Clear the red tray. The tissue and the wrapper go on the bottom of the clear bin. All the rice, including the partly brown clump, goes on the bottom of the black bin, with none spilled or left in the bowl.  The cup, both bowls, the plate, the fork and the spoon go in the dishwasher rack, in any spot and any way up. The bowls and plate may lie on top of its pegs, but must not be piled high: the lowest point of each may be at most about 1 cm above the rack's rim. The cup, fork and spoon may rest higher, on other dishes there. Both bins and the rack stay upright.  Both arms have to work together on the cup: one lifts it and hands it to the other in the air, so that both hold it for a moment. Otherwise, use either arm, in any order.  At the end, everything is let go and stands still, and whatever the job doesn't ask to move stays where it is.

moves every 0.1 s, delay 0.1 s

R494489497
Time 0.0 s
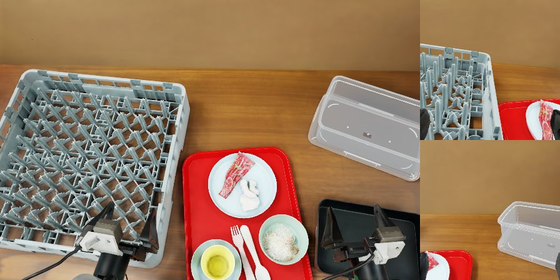C564 R571671294492499600600505508095 L458675296521506598597483480095

R488478493
R471474483497494496500
R460470474497489492500
R460480474493481486500
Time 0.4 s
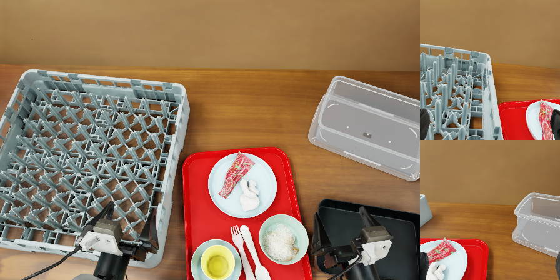C564 R560671291481508598598504519095 L458675296521506598597483480095

R469486479491477482500
R469491482489472481500
R457492478487463481500
R448492473487457482500
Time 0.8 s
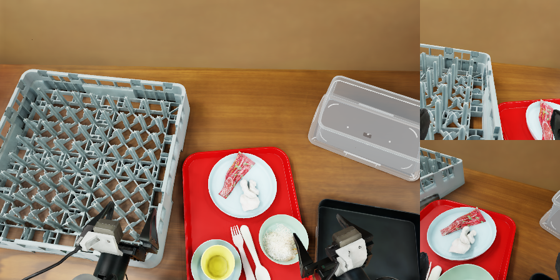C564 R550672284462531587590492543095 L458675296521506598597483480095

R445491471488454484500
R447493472488455484500
R449494473488455485500
R449500475488456485500
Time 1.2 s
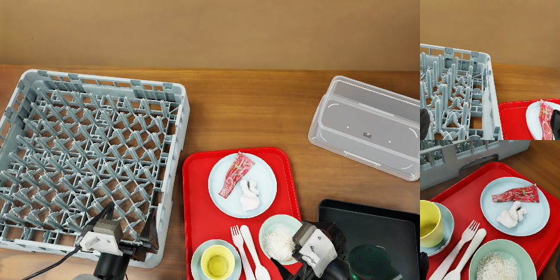C564 R535676277441560554563491578095 L458675296521506598597483480095

R449506476488457486500
R452521481492467491500
R457532487497478496500
R470531493500488500500
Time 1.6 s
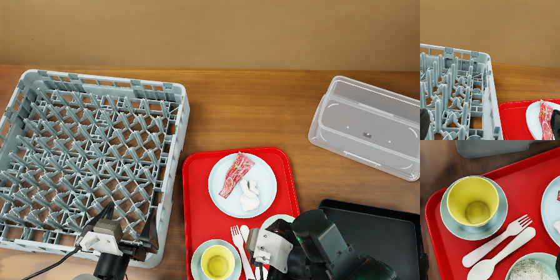C564 R520684272438576518527499596095 L458675296521506598597483480095

R484533494499494499500
R493520497
R496510497
R497502499
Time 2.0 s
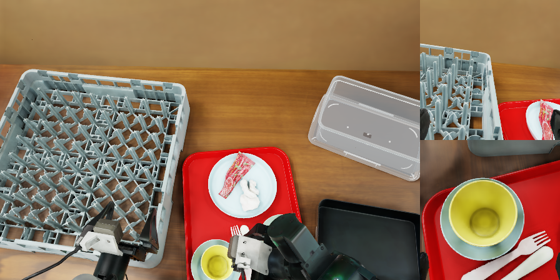C564 R514692270437577513520499598095 L458675296521506598597483480095

R497501499
R497501499
R497501499
R497501499
R497501499
R498501499
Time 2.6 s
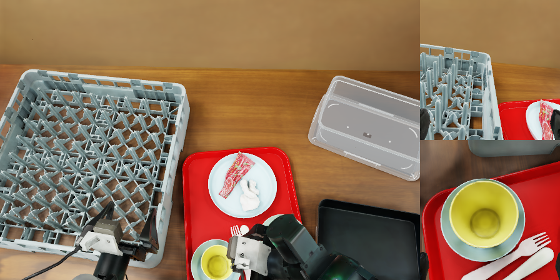C564 R514693270437577513519499598095 L458675296521506598597483480095

hold
hold
hold
R491511499
R483521497
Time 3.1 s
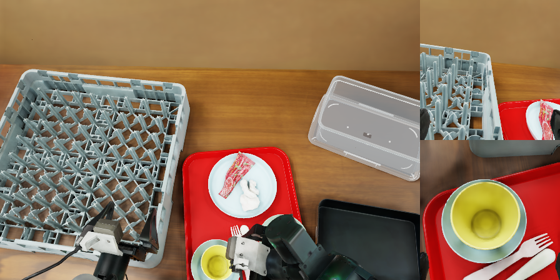C564 R513693270437576513519499598095 L458675296521506598597483480095

R478533497498501499500
R476537500497502499500
R481533502497503498500
R486527502497502497500
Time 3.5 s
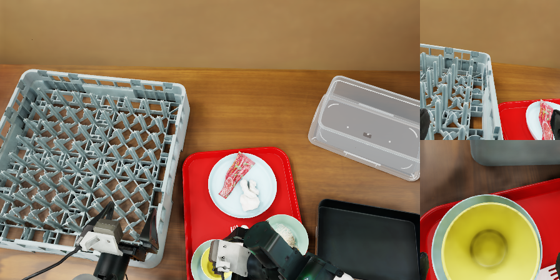C564 R504701270435575513517498599095 L458675296521506598597483480095

R493515502499502498460
R498506502500502499460
R500500501500501500460
R500500501500501500460
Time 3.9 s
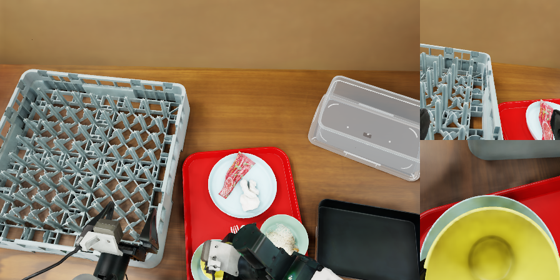C564 R501708271436576512518500598076 L458675296521506598597483480095

R500500501500500500460
R499477503502500502490
R497455505503500503490
R497431517503500505490
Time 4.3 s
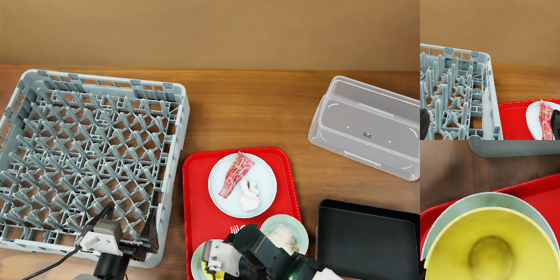C564 R502707270438578511519502598076 L458675296521506598597483480095

R493413532505500508490
R495420552507504514490 L512495502501503502500
R498433565509506519490 L524490504501506503500
R503451568508508520490 L530493504501517510500
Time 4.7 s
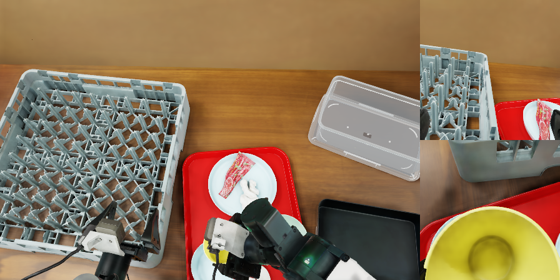C564 R503689277437576514523502597076 L459675296523505597596483478095

R503459567507508521490 L527494504501526516500
R502468552505504516490 L530491502503536520500
R501473538502501511490 L541488498505547522500
R497476521502498507490 L547487495507553522500
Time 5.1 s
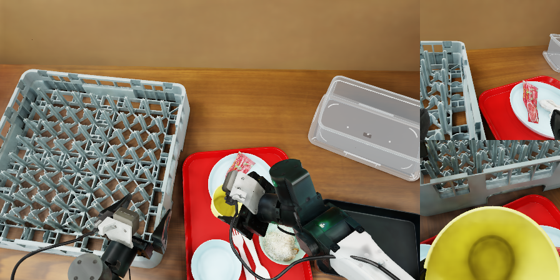C564 R507680301427562529537500593076 L467678299544517588590493457095

R496477513504497506490 L547486493509555521500
R496479507504497504490 L547484494511553520500
R497481507504498504490 L546482496516550518500
R497482508504498503490 L542481503520536512500
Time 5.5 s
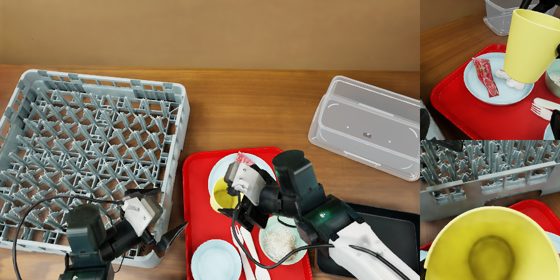C564 R507679303426561528537502593076 L478681298574533559563498422095

R498483507504498503490 L537485508520521507500
R498483508504499503490 L523487506514510502500
R498483507504499503490 L510491504506504501500
R498483507504499503490 L502494504
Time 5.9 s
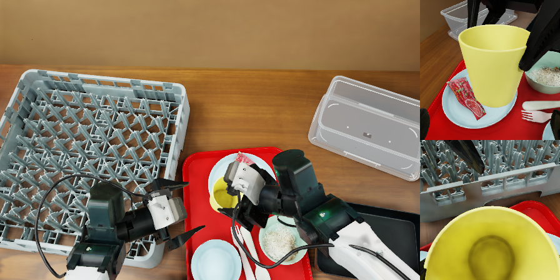C564 R507678303425560528536502593076 L490679298586533539536515408095

R498483507504499503490 L502493504
R498483507504499503490 L502493504
R498483507504499503490 L502493504
R499486506503499503490 L502493503
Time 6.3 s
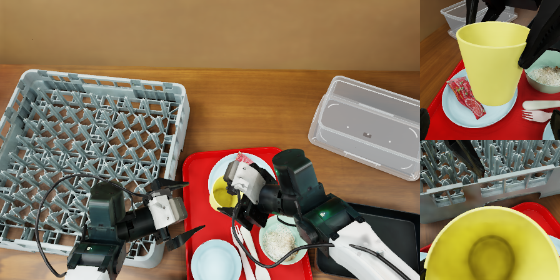C564 R506677304425560528536502593076 L490680298586534539536515408095

R500491504502499502490 L502492503503501500500
R500495501 L502492503503501500500
R500496501 L502492503503501500500
R500497501 L502492503503501500500
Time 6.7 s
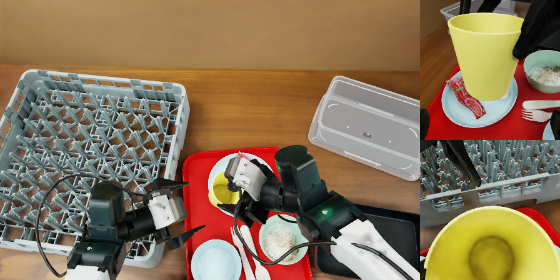C564 R506675305424558529536501593076 L490680298586534539536515408095

R500496501 L502492503503501500500
R500497501 L502492503
R500497501 L501493504
R500497501 L500495503
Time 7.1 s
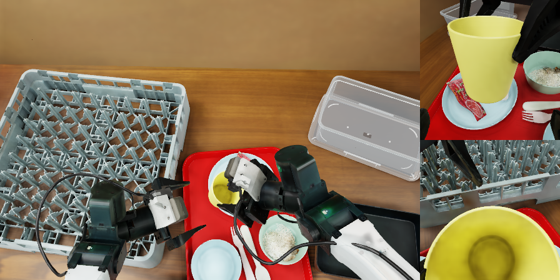C564 R506675305424558529536501593076 L491679298586533539535515408095

R500497501 L500496502
R500497501 L500496502
R500497501 L500496502
R500497501 L500496502
R500498501 L500496502
L500496502
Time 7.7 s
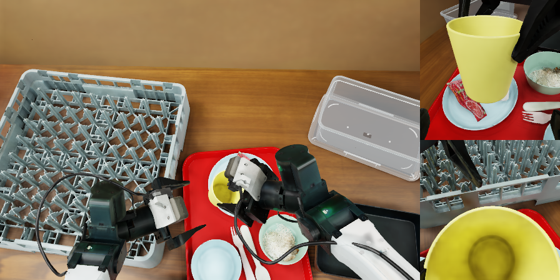C564 R506674305423558529535500594076 L491679298586533539535516408095

L500496502
L500497502
hold
hold
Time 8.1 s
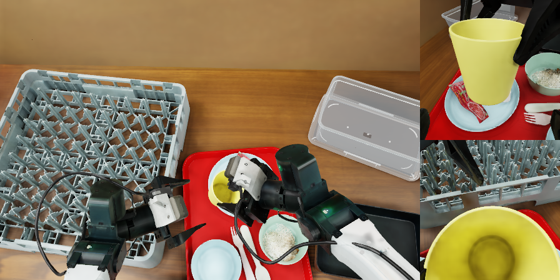C564 R506674305423557529535500594076 L491678299586533539535517408095

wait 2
L512504506
L523509511
L532512517498499500500
L534513522495497499500
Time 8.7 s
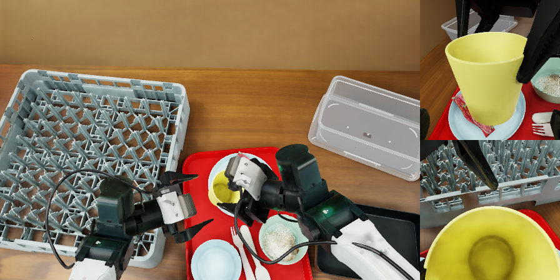C564 R506674305423557529535500594076 L497677302588529538532524408095

L529513521494495499500
L522511519494494499500
L510509512495495500460
L502506507495495500460
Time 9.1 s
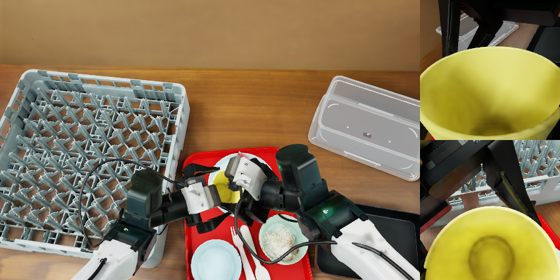C564 R506674305423557529536500593076 L508680306588529537531522408086

L498502504497496500460
R499502499 L498501505497496500460
R500502499 L498501504497496500460
R500502500 L498501505497496499460
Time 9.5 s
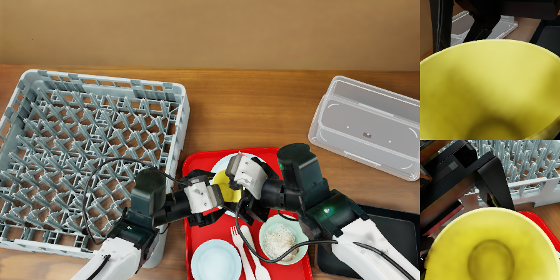C564 R506673305423557529535500594076 L508681307588530537531522408068

R501502500 L498501505497496499490
R501502500 L498501504496496500490
R501502500500501499520 L498501504496496500490
R500502499500501499520 L498501504497496500490
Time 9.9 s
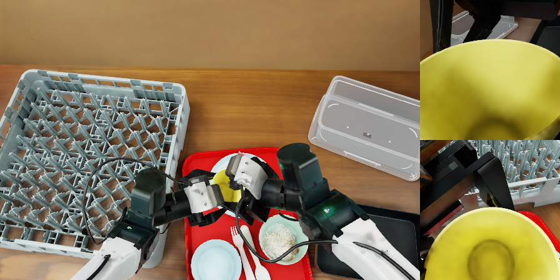C564 R506673305423557529535500594076 L508681307588530537531522408068

R500502499500500499517 L497501504497496499490
R497503494 L497500505498496499490
R497503494 L497500505498496500490
R497503493498498500500 L497500505498496500490
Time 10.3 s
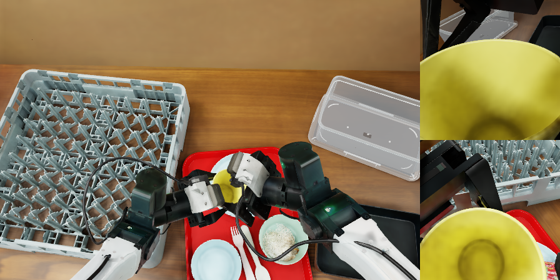C564 R508673307424557532538498593094 L509681307588530537531521407068

R509490487499498501500 L481497496498497500490
R522477481 L465494486498497500490
R533480490493511495500 L445485496495490504490
R538488507487524489500 L437483505491484508490
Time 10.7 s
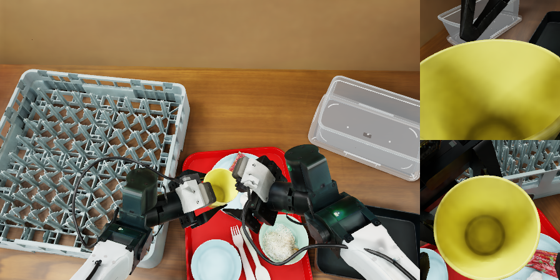C564 R512671303425560529538501593094 L501681306585535540536516408068

R527511520480532483496 L445491516482478512490
R518530527475537480500 L454495522478474514490
R514540530473541479491 L461503522474471517490
R514541527473542479493 L462509523470468518490
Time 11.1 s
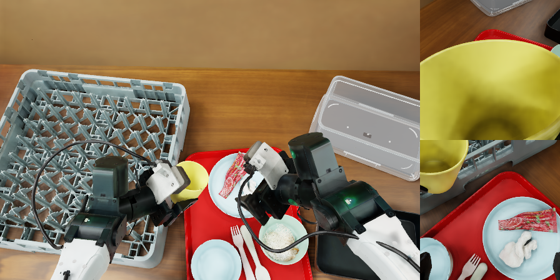C564 R519672307445577532562512577090 L485679309569557544554500416068

R515536526475544479490 L460511523469465519490
R514535523477544479493 L458510523469463520490
R512538518477544479490 L456510523469462521490
R511540515477544479493 L455510523470462522490
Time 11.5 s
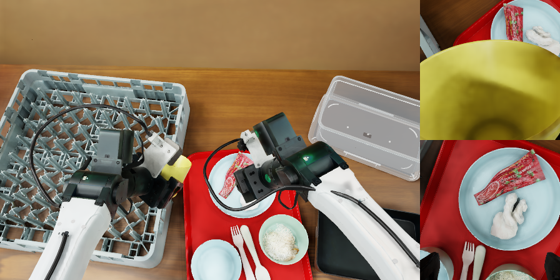C564 R522684313475595520589515542077 L474682315541585535579487439068

R508549512481539482492 L450512524470461522490
R506558511485533485495 L446514524470461522490
R506555503491522489500 L447520525480470518490
R506546500495513493500 L448524525489479513490
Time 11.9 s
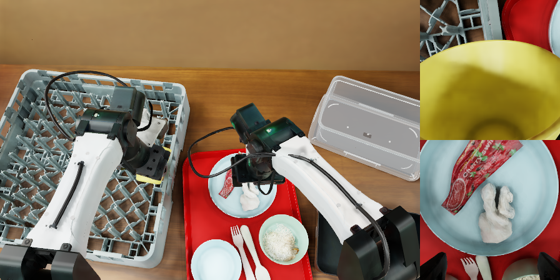C564 R523697318493600505599507508069 L464684321514598512595490469068

R506528497498507495500 L460527514494487509490
R508521492497504494500 L475528506496493505490
R509518491496503494500 L487520501498496503490
R509517491496502494500 L491515494496497502490
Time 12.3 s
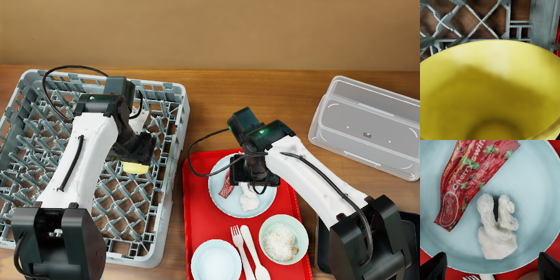C564 R523704320495600503600505498069 L453692331503600507599498485068

R509517491496501494500 L492513489495497502490
R509517491496501494500 L492512490495497502490
R509517491497501494500 L492512490495497502490
R509516491497501495500 L492512490495497502490
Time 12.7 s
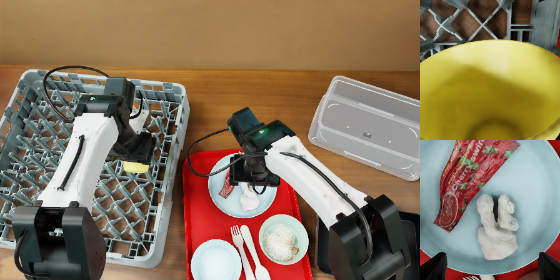C564 R523704320495600503600505498069 L453693331503600508599498485068

R509516491496501495500 L492511490495497502490
R508515491496501495500 L492511490495497502490
R508514491497501495500 L492512490495497502490
R508515491497501495500 L492511490495497502490
R508515491497501495500 L492511490495497502490
R508514491497501495500 L492512490495497502490
R508514491497501495500 L492512490495497502490
R508514492497501495500 L492511490495497502490
R508514491497501495500 L493511490495497502490
R508514492497501495500 L493512490495497502490
R508514492497501495500 L492511490495497502490
R508514492497501495500 L493511490495497502490
R508514491497501495500 L493511490495497502490
R508514491497501495500 L493511490495497502490
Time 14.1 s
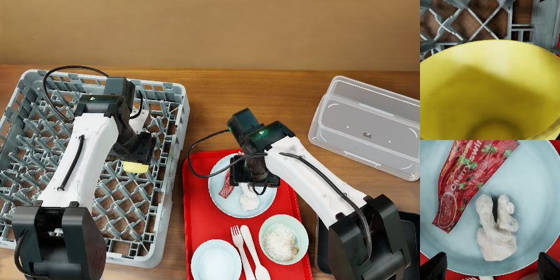C564 R523705319495600503600505498069 L452693331503600508599499485068

R507511493497501495500 L493511490495497502490
R506510495498501496500 L493511490495497502490
R505510495498500496500 L493510492496497501490
R505510494498500496500 L495507494497498501490
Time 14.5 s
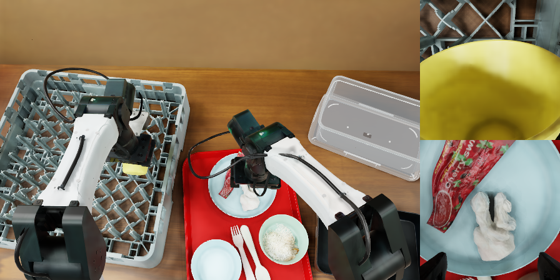C564 R524706319496600502600504497069 L452694330501600506599499486068

R505510495498500496500 L497504497
R505510495498500496500 L499502498
R505510494498500496500 L500502498
R505510495498500496500 L500502498
R507519491497500495500 L500502498499500500504
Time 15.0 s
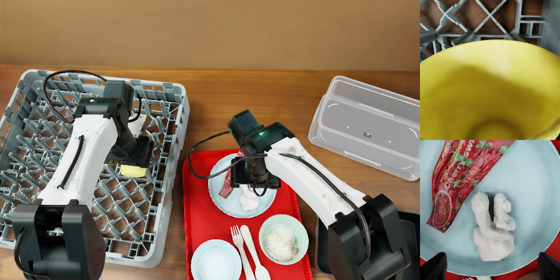C564 R524706319496600503600504497069 L451695329501600505599500488068

R508529488496499495500 L500502498
R509541486495498493500 L500502498
R509548487495498492500 L500502498
R507545488496498493500 L500502498
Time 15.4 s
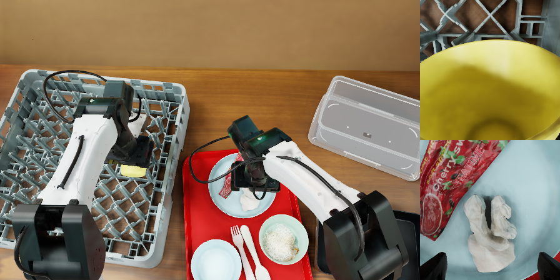C564 R524713318497600502600503497069 L451695329501600505599500488068

R507538489496498494500 L500502498
R508531487496498494500 L500502499
R510529485494498494500
R510523485495498494494 L499506499
